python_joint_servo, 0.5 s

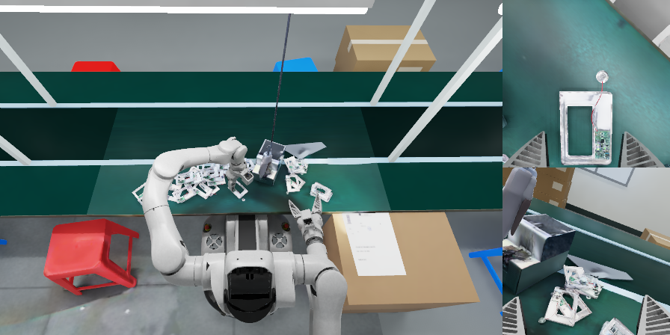R joints -155 5 6 -166 -21 -23 16, 367 -260 180, 93 0 -36, 13 -93 34, 119. L joints -17 22 121 -89 -18 13 -63, 508 47 49, 0 0 -100, -68 73 0, 75. Camera -162 14 1359, 51 -3 -86, -2 -100 2
right.servo_j([-2.698, 0.081, 0.100, -2.905, -0.367, -0.396, 0.278])
right.gripper.move(0.119)
left.servo_j([-0.299, 0.386, 2.113, -1.558, -0.320, 0.227, -1.105])
left.gripper.move(0.075)

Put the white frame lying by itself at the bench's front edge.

left.servo_j([-0.281, 0.379, 2.124, -1.553, -0.314, 0.230, -1.084])
left.gripper.move(0.077)
